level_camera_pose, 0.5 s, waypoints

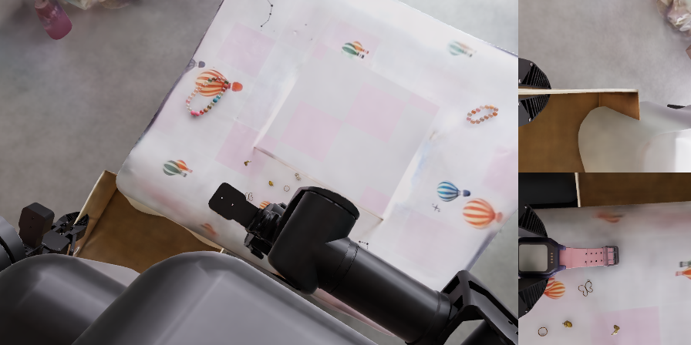R 2 930 48, -18 98 11, 53 1 85, 42. L -395 1041 69, 26 82 51, 89 0 -46, 3. Camera 981, 0 99 17, 100 0 0
R500733262482598511553501585042 L401760267526582551589500454003

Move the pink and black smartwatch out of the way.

R505725261482598512556501583000 L401760267526582551589500454000
